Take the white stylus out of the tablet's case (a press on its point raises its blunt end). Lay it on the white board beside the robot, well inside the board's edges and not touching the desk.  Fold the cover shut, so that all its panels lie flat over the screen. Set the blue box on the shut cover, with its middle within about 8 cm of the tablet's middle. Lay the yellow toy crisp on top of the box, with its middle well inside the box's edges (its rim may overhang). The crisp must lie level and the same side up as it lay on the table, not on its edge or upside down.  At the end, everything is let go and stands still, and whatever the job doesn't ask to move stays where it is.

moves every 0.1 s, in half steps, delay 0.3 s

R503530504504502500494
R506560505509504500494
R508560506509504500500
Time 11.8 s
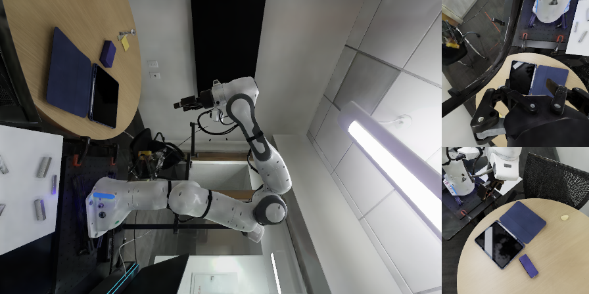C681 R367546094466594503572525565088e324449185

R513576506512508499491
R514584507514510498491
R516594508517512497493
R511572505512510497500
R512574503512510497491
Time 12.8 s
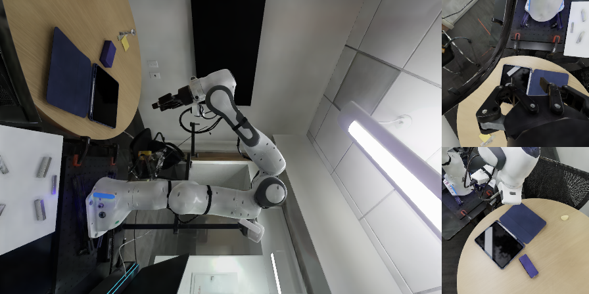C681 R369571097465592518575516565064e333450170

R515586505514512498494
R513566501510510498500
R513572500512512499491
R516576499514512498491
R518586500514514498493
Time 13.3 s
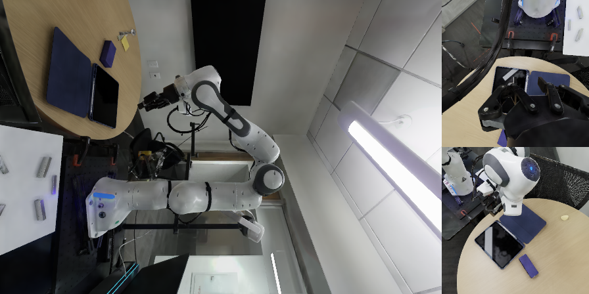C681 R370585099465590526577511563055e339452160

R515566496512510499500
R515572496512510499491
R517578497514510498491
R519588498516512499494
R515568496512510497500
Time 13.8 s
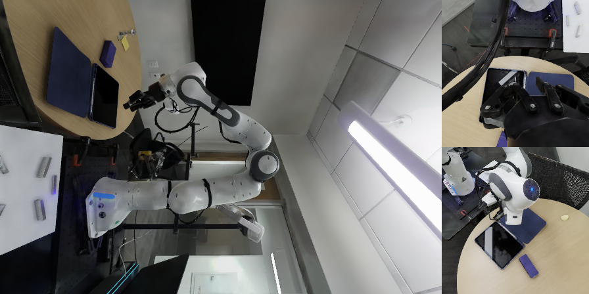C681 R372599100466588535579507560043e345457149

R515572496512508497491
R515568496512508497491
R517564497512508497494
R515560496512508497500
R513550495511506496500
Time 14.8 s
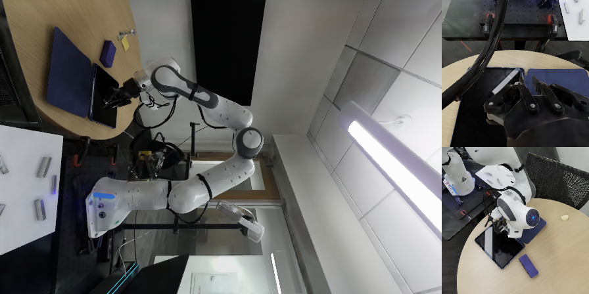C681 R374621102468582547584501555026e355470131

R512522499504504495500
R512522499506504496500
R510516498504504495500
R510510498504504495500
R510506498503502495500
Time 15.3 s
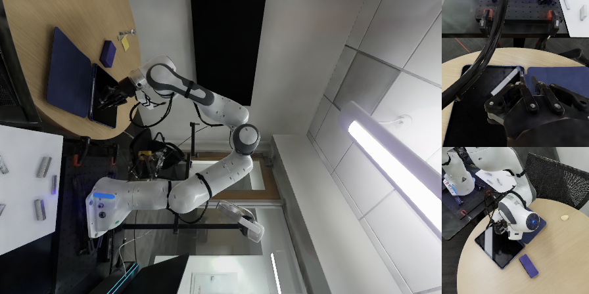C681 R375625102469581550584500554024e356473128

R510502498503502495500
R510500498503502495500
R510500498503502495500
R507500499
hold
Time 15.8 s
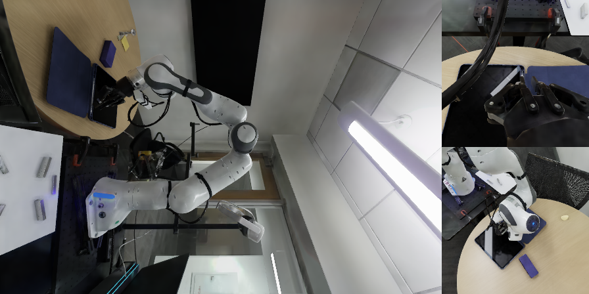C681 R375626102469581550585499553024e357474127

hold
hold
hold
hold
hold
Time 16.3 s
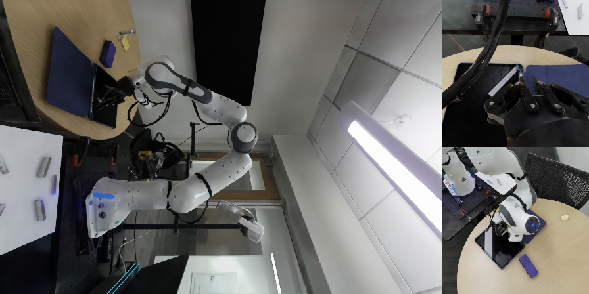C681 R376626102471581551585497553024e356475126

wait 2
R494504508
R489506519
R485508528
R482510534
R480510537
R480508537
R483506532
R486502524
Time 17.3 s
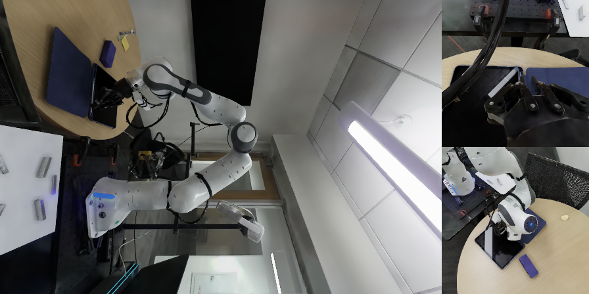C681 R374628105471580552585497553024e356475126

R490500517
R492500512
R494500508
R495502506
R495504506
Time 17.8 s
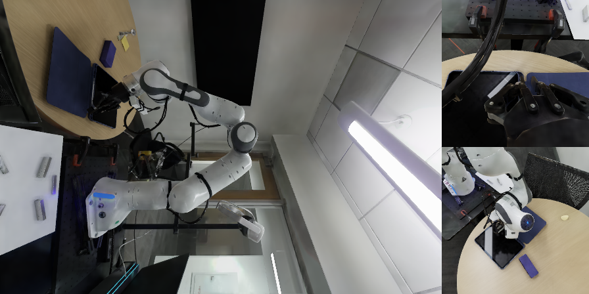C681 R372630109471580552585497553024e356475126

R495506506
R496510505
R496514505
R499516502
R501518498
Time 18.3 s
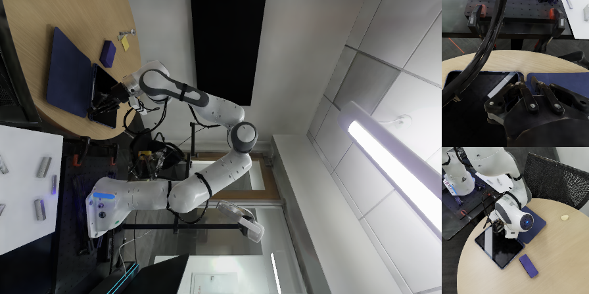C681 R372631109471580552585497553024e356475126

R502520496
R502520496
R502520496
R503520495
R503520495
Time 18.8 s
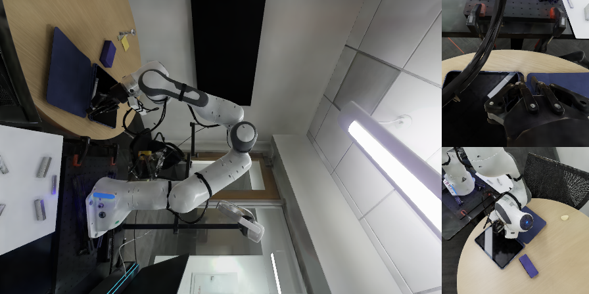C681 R372631109471580552585496553024e357476126

R503520495
R503520495
R503520495
R503520495
R505520489
R508520484
R514520471
R521520461
R527520451
R531522444
R534522441
R537524436
R533522440
R531520444
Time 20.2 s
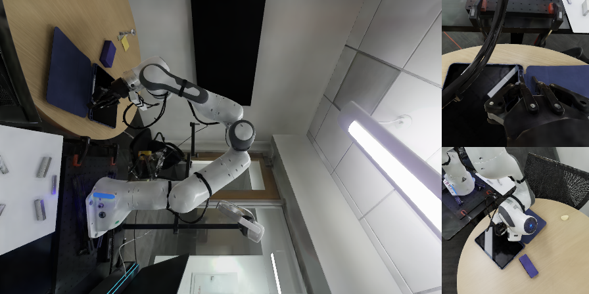C681 R376631102472581552585496553024e357478124

R525490452497500501500
R521458459496500500500
R523456451484502492500
R525460443471502486500
R526470435460502481500
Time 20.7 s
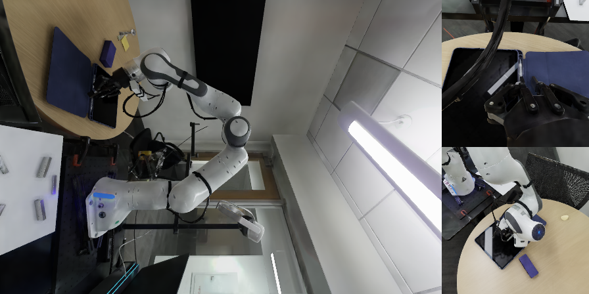C681 R382630093473582550585496552024e359481122

R523478436455502479500
R518482442455502479500
R513486449457502480500
R503486466467500487500
R498486472472500489500
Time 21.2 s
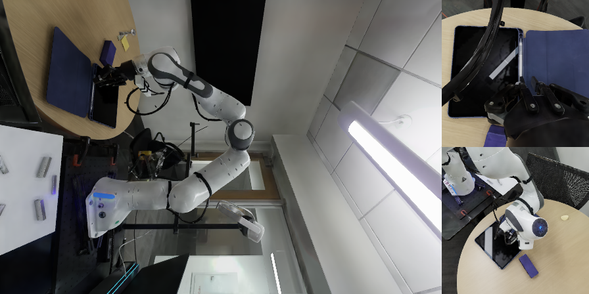C681 R390628078485594531585497552024e357477124

R498486477476500491500
R498484477477500493500
R496484480478500494500
R493484486482500496500
R493484490484500497500
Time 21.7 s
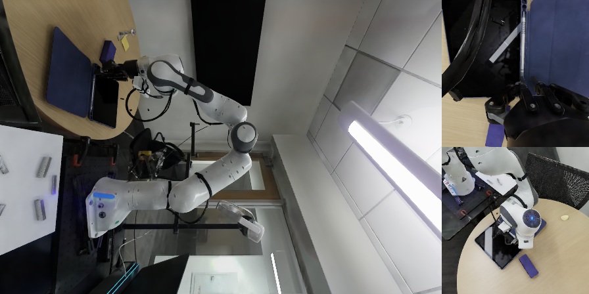C681 R394628070495599514585497552024e356475126

R493486490484498497500
R493486490486498498500
R493486492486498498500
R491486496489498499500
R490486502493498501500
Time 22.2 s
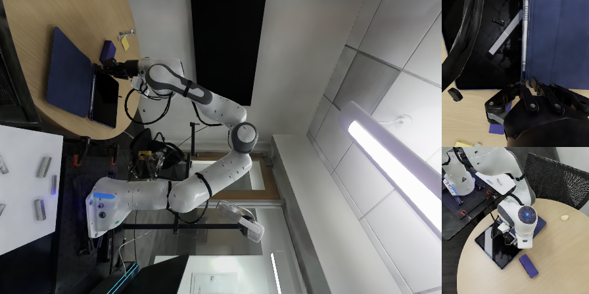C681 R396628066500600505586498552024e355474126

R489486506495498502500
R489486506494498504500
R488486507494498504500
R488486507
R489486508
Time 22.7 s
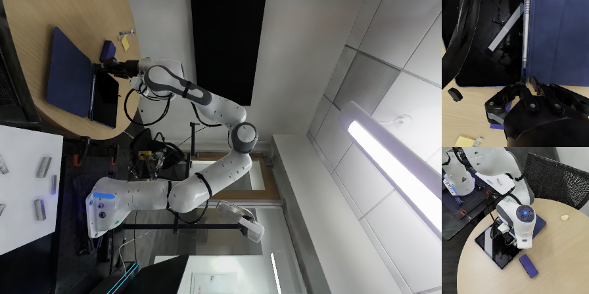C681 R396628065501600502586498551024e355474127

R494488508
R497492505
hold
hold
R499504497
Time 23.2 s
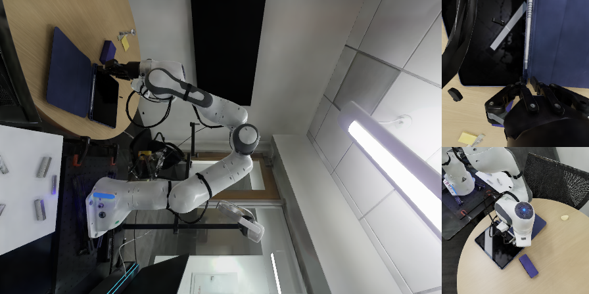C681 R394626066500600500585500552024e355473128

R500504496
R502504496
R502504496
R504504497
R504504497
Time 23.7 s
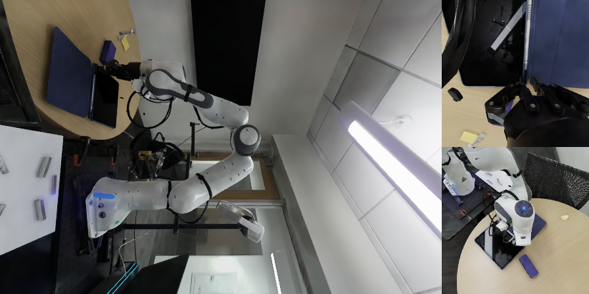C681 R394626066500600499585501552024e355472129

R504504497
R502504496
R504504497
R504504497
R502504496
R502504496
R501504498
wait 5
R491498518509500504500
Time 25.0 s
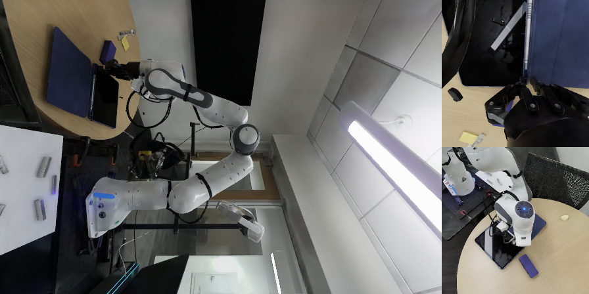C681 R394626066499600500585501552024e355472128

R483500536518500509500
R471500562531500514500
R463496578538500518500
R459492587542500520500
R459488591543500520500
R461488592543500520500
R465488588542500518500
R477490569533500513500
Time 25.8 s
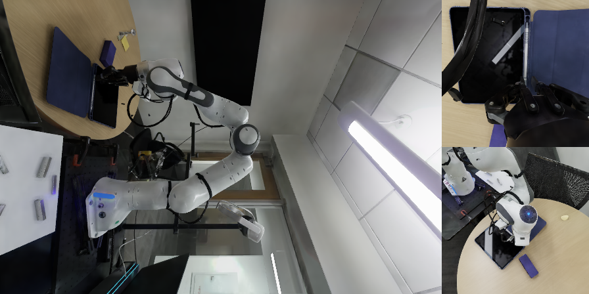C681 R388628077488598518585501552024e355472128

R484492559531500510500
R489494552527502508500
R490496549525502507500
R493496543522502504500
R497494539521502503500
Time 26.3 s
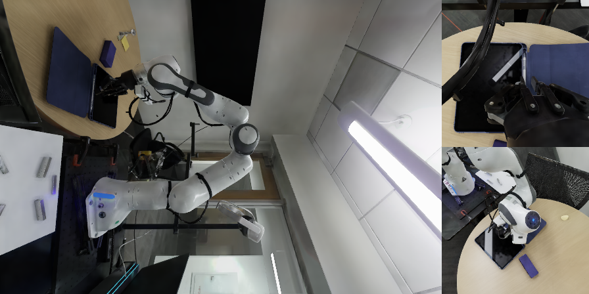C681 R380627090476589538585501553024e356473127

R499494535519502502500
R503492532517502501500
R503492530517502501500
R503492532517502501500
R504492529515502501500
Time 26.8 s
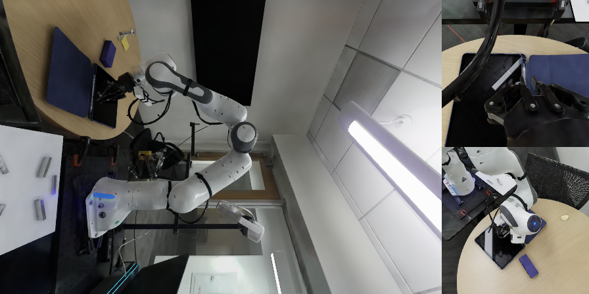C681 R378627095472585544585501553024e356475126

R507492523512504497500
R509492519511504496500
R510490516509504495500
R510490516509504495500
R510490516509502495500
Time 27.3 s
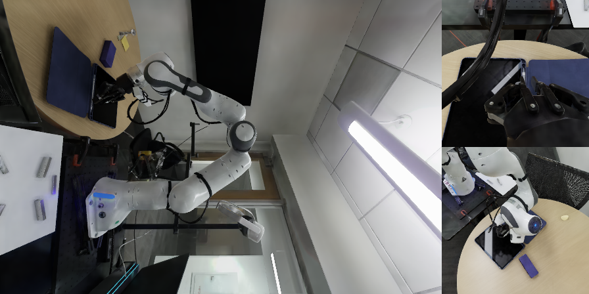C681 R376627098469582548585500553024e357476125

R509490513508502497500
R507492508
R505496504
hold
hold
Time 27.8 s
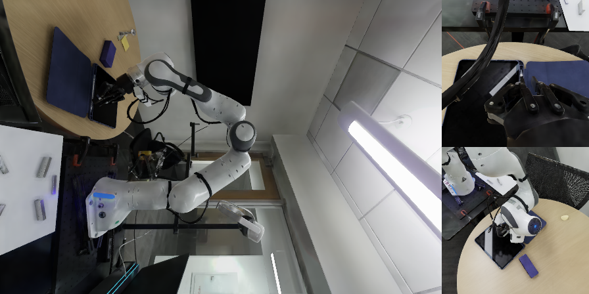C681 R377626100471581551585497552024e357476125

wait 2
R494504508
R488506516
R482510525
R479512530
R478512532
R479512530
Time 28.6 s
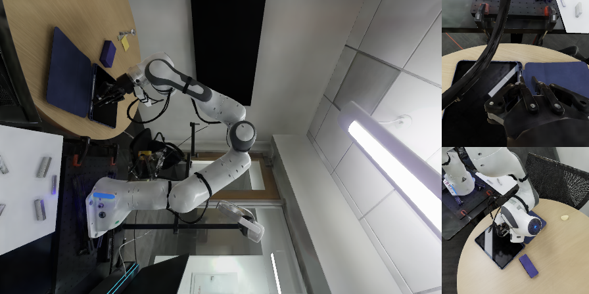C681 R377626101471580553585497552024e357476125

R484510524495500497500
R488508516495500497500
R491506509493500497500
R495506506493500497500
R496506505495500497500
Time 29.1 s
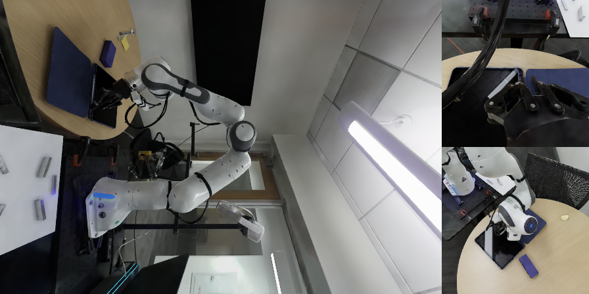C681 R374629106470579554585497552024e357476125

R496504503495500497500
R497506501495500497500
R497510501495500497500
R497514501
R497518501
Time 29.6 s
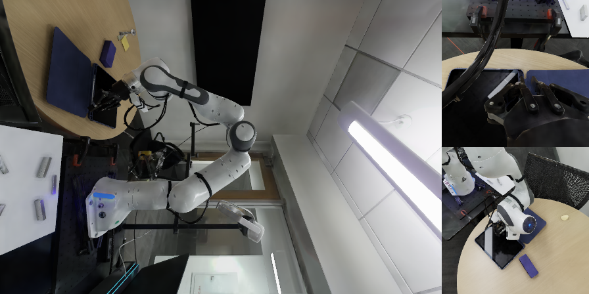C681 R373630107470579553585497552024e357476125

R498522499
R499524497
R501526494
R502526490
R503524488
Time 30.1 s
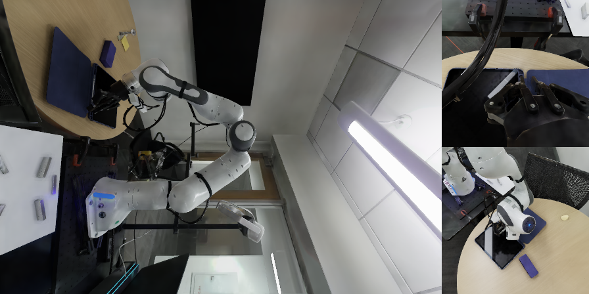C681 R373631107471579553585497552024e357476125

R503524488
R501524487
R501524487
R501522487
R501522487
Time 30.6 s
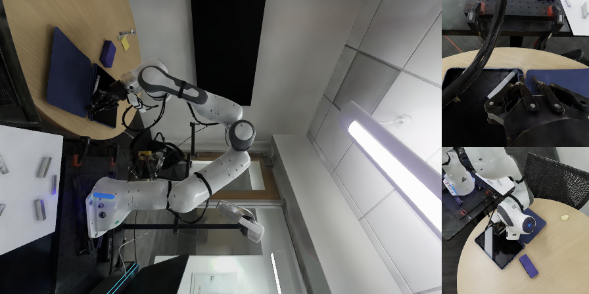C681 R374632107471579553585497552024e357477124

R501522487
R501522487
R502526486
R503530484
R507532477
R511532472
R514532465
R518532458495500497500
R522532453
R523530451
R527530447
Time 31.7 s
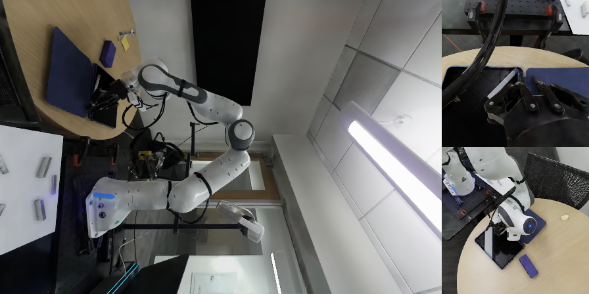C681 R375632105471579554586496552024e357478124

R528530445
R529528443
R532526442
R526494448
R523462456494498499500
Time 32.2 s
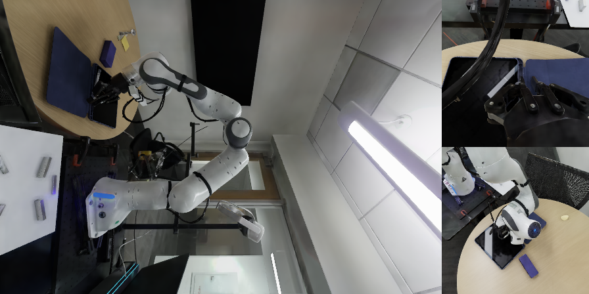C681 R379631099472580553586496551024e358480122

R525460448480498491500
R527464438467498485500
R529474430457500480500
R526482430451500477500
R520488434451500477500
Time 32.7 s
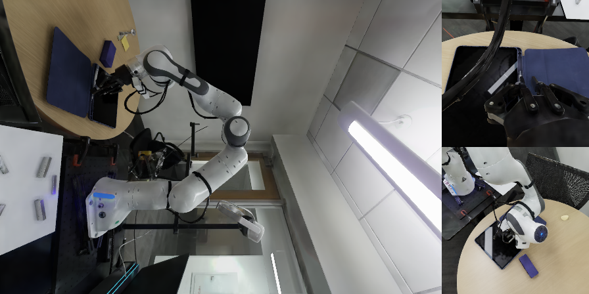C681 R385628088475584548586496552024e358480122

R514492442455500479500
R506492459463498485500
R503492466468498487500
R501490470470498488500
R500490471473498492500
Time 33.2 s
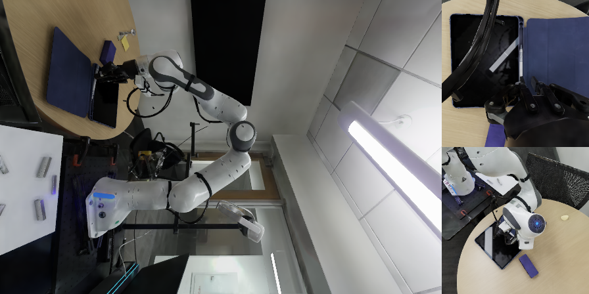C681 R392627075489597524586497551024e356476125

R498488475475498493500
R496488480478498494500
R497488483480496495500
R496488485482496496500
R496486485482496496500
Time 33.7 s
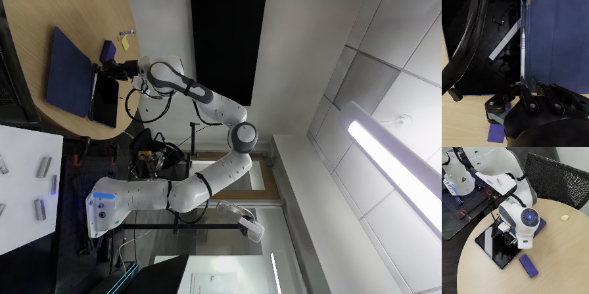C681 R394628069497599511586497551024e355474126

R496486485482496496500
R493486490485496499500
R491488496488496501500
R489488499490496502500
R491486500492496503500
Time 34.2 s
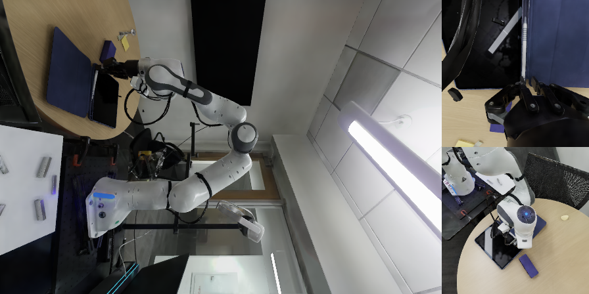C681 R396628066501600504586497551024e355474126

R490486502492496503500
R492486503492496503500
R494488504495498502500
R496490505
R498494504
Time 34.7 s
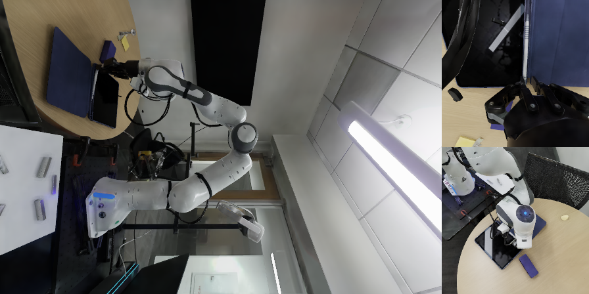C681 R395628065500600502585499552024e355474127

hold
hold
R501504498
R501504498
R501504498
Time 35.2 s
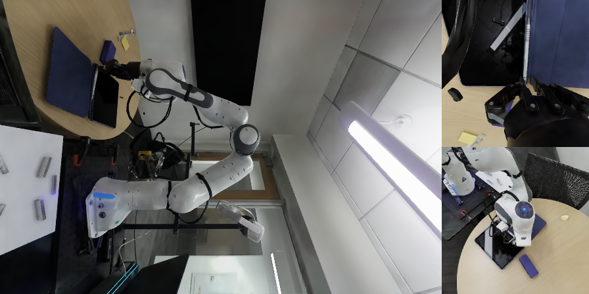C681 R394626066500600500585500552024e355472128

R501504498
R501504498
R501504498
R501504498
R501504498
R501504498
R501504498
R501504498
R502504496
R502502496
R502502496
R502500496
R502500496
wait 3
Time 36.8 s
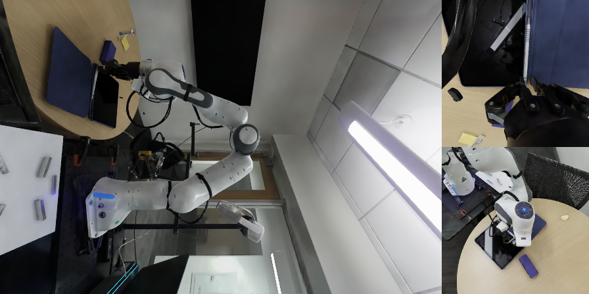C681 R394626066500600500585500552024e355473128

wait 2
R502504496
R501510494
R502514490
R502514490
R502516492
R501518494
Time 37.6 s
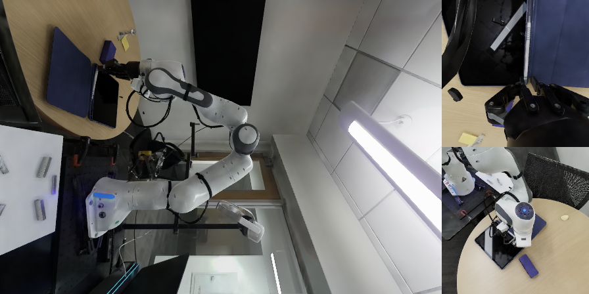C681 R394627065500600500585500552024e355473127

R502516496
R501516498
R501514498
R501512498
R501510498
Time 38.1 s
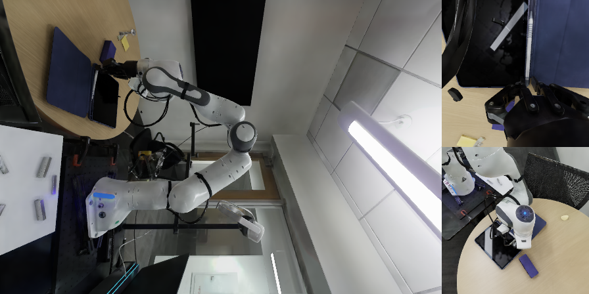C681 R394630064500600501586500552024e356475125

R501510498
R501510498
R501510498
R501512498
R500500500
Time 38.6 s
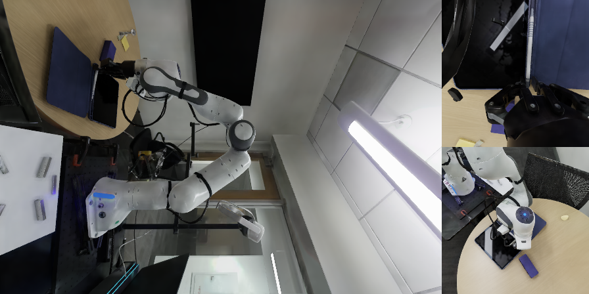C681 R395632064500600501586500552024e357477124

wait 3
R500500500500500500476
R500500500500500500476
R500500500500500500479
R496500503500500500489
R496500503500500500492
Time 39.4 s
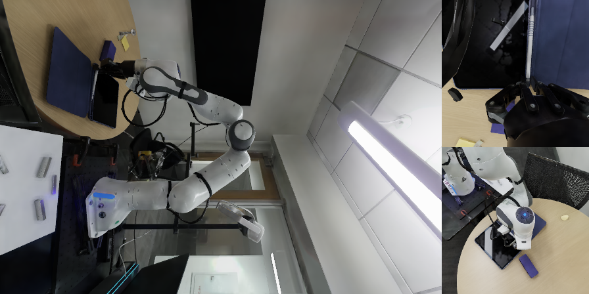C681 R395632064500600500586500552011e357477124

R496500503500500500492
R496500503500500500492
R496500503
R496500503
R496500503
R496500503
R496500503
R496500503
R496500503
R496500503
R496500503
R496500503
R496500503
R496500503
R496474503
R496446503
R498418528
R499396555
R500396584
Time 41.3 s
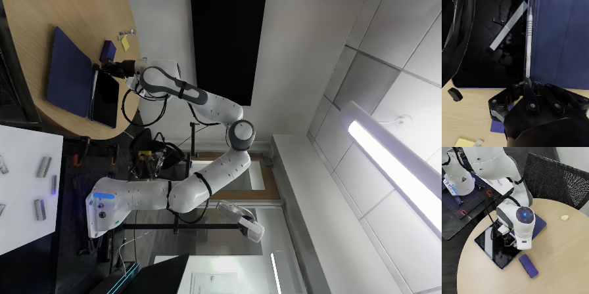C681 R395631063500600500586500552008e356475126

R503406605
R506418615
R506432620
R505440617
R504446614504502502492
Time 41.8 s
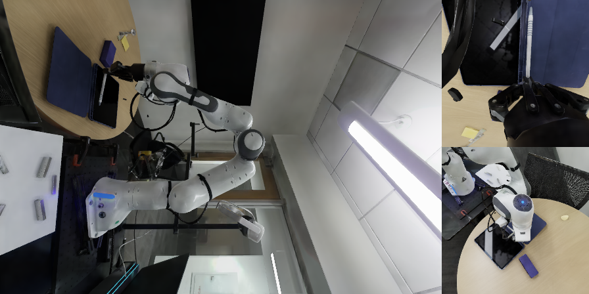C681 R395619073501600499585500552008e352466135

R503454612
R505460613504502502492
R505466613
R507470612504502502492
R507474612
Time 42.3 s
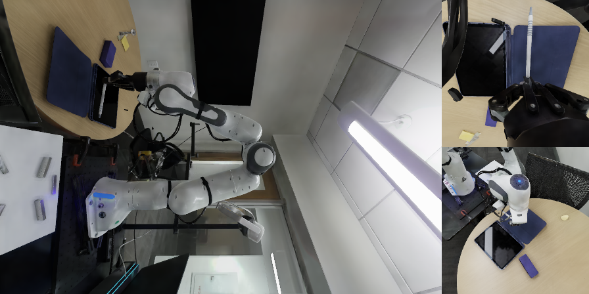C681 R396613092499600501585500553008e349459147

R508474610502502501492
R507476579
R510476578
R511478580501504498492
R511478594
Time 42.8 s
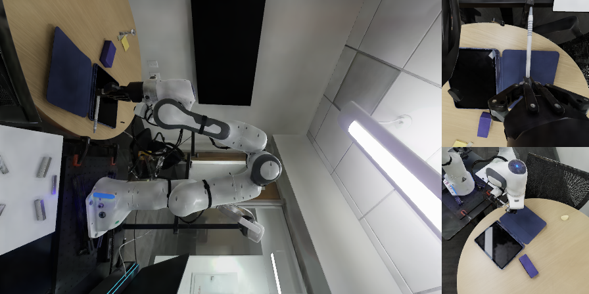C681 R396612111496600504584501554008e347455155

R513478603503502499492
R512478607
R510478606
R509478604501502498492
R509480604
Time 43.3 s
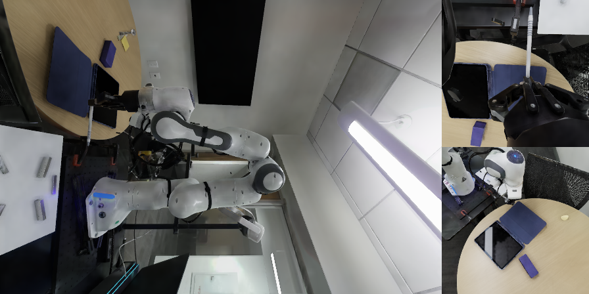C681 R397612127495600506584501555008e346453162

R510480602500502500492
R510484602
R510488602500504500492
R509490595
R509496593
